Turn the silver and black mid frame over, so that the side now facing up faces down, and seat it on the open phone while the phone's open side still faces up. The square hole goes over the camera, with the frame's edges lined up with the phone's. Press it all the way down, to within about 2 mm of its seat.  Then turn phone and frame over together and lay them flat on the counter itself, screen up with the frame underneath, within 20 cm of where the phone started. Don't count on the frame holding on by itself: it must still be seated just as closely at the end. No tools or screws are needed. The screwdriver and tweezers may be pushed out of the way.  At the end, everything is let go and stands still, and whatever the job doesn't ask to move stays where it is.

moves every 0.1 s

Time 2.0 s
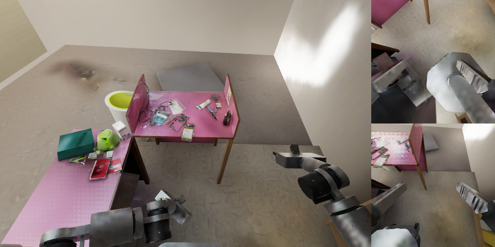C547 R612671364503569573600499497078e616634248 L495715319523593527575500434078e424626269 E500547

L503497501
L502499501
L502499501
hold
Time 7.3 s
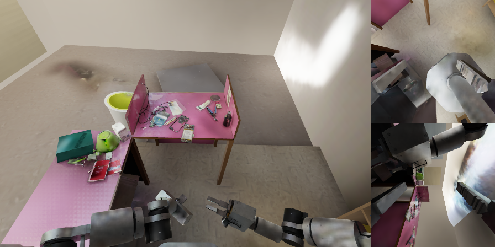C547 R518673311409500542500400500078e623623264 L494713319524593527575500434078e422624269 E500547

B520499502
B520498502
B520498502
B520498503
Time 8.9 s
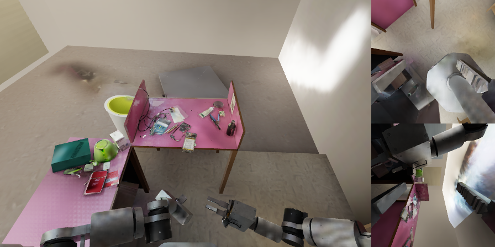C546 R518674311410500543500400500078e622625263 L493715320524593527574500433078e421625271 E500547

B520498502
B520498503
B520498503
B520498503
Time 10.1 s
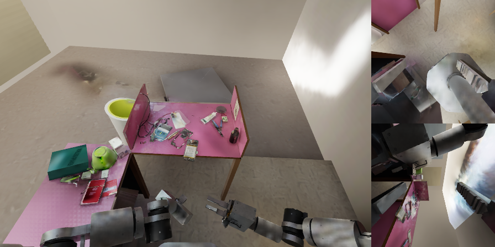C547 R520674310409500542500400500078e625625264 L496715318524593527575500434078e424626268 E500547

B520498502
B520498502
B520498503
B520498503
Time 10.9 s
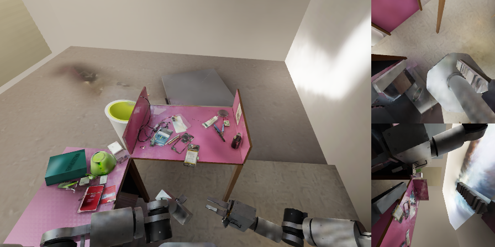C547 R518676310409500542500400500078e623626264 L494716318524593527575500434078e422627268 E500547

B520498502
B520498502
B520498502
B520498503
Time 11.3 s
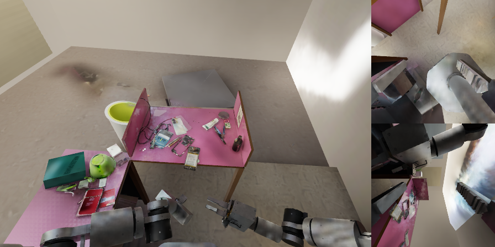C547 R518671313409500542500400500078e622622266 L493712321524593527575500434078e422623271 E500547

B520498503
B519498503
B519498503
B519498502
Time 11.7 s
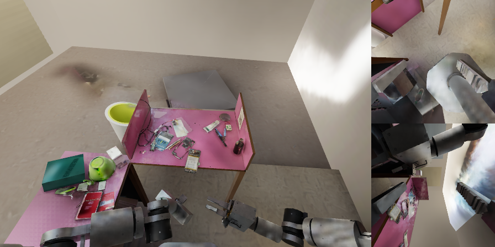C546 R521672312409500542500400500078e625622266 L496712320524593527575500434078e425623270 E500547

B520498502
B520498502
B520498503
B520498503
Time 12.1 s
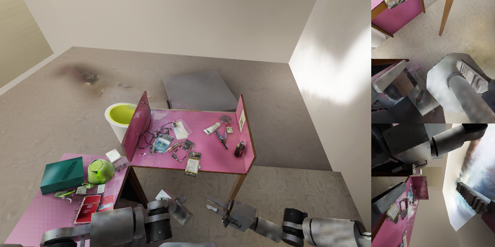C547 R521675312409500542500400500078e625625265 L496715320524593527575500434078e425626270 E500547

B520498503
B520498503
B520498503
B520498503
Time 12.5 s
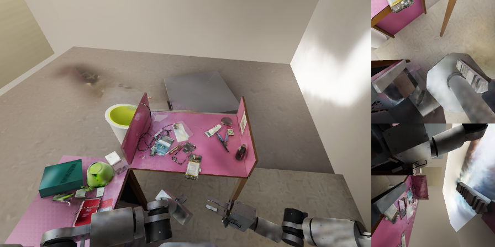C547 R518674313409500542500400500078e622624267 L493714322524593527575500434078e422625271 E500547

B520498502
B520498502
B520498503
B520498503
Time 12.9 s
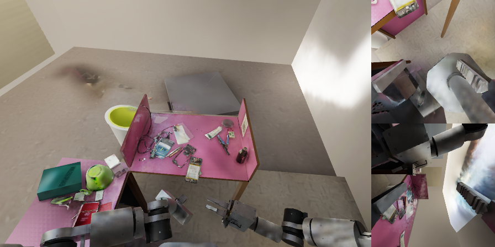C547 R520674308409500541500400500078e625625262 L496715316524593527575500434078e424626265 E500547

B520498503
B520498502
B520498502
B520498502
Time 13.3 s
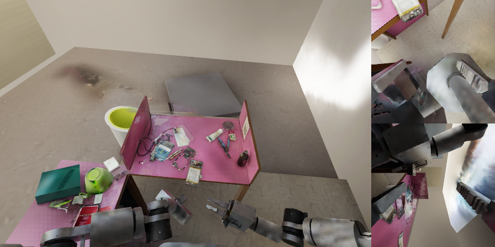C547 R520674308409500542500400500078e624624262 L495714316524593527575500434078e424625266 E500547

B520498503
B519498503
B519499503
B519499503
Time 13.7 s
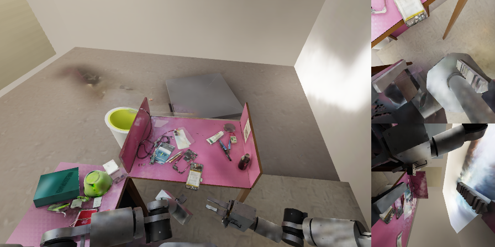C547 R516670312409500542500400500078e621621265 L491711320524593527575500434078e420622270 E500547

B520499503
B520499502
B520499503
B520499503
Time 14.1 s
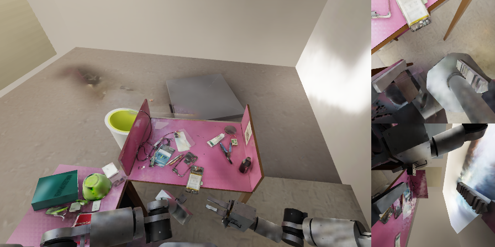C547 R523670312409500542500400500078e627621266 L498711320524593527575500434078e427622270 E500547

B520499503
B520499502
B520499502
B520500502
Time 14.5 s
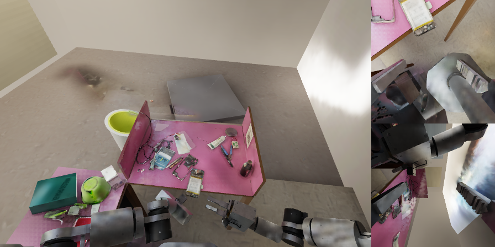C547 R520676310409500542500400500078e625627263 L496717318524593527575500434078e424627268 E500547

B520500503
B520500503
B520500503
B520500503
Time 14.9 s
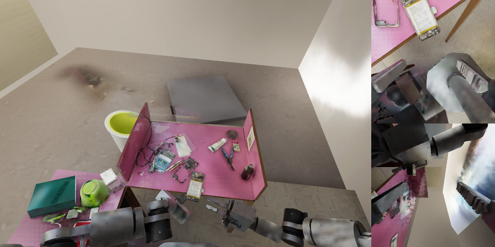C547 R519672306409500541500400500078e624623260 L494712314524593527575500434078e423623264 E500547

B520500503
B520500502
B520500502
B520500503
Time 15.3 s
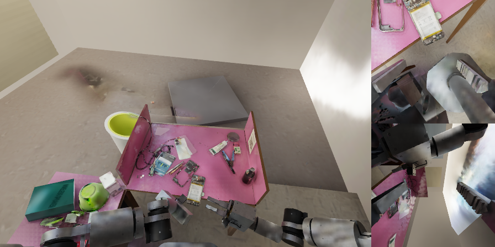C548 R518677309409500542500400500078e623628263 L494718317524593527575500434078e422629267 E500547

B520500503
B520500503
B520500503
B520500503
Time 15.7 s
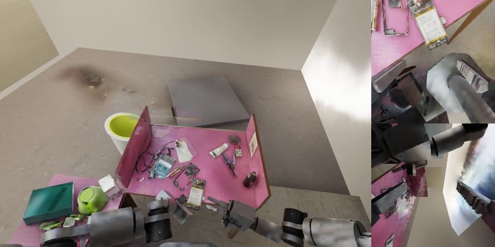C547 R518674311409500542500400500078e623625265 L494715319524593527575500434078e422626269 E500547

B520500502
B520500502
B520500503
B520500503
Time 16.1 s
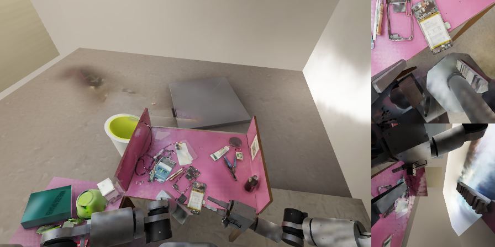C547 R519675311409500542500400500078e623626264 L495716319524593527575500434078e423627269 E500547

B520500502
B520500502
B520500503
B520500503
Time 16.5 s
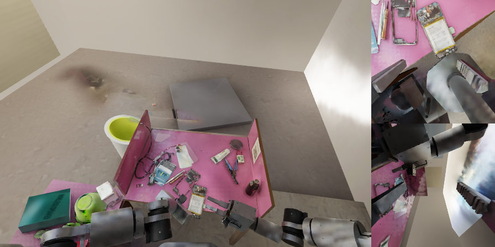C547 R523673312409500542500400500078e628624266 L499713321524593527575500434078e427624270 E500547

B520500503
B520500503
B520500503
B520501502
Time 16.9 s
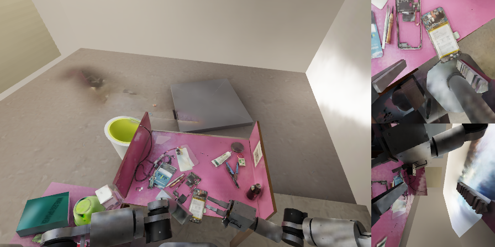C547 R517677311409500542500400500078e621627265 L492717319524593527575500434078e421628269 E500547

B520501502
B520500503
B520500503
B520500503
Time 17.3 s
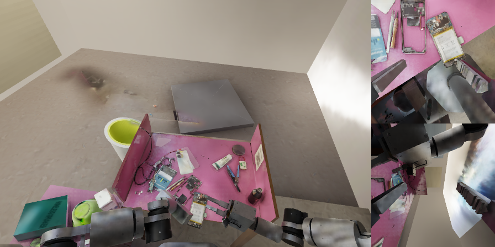C547 R519675311409500542500400500078e624626264 L494716319524593527575500434078e423627269 E500547

B520500502
B520500502
B520500502
B520500503
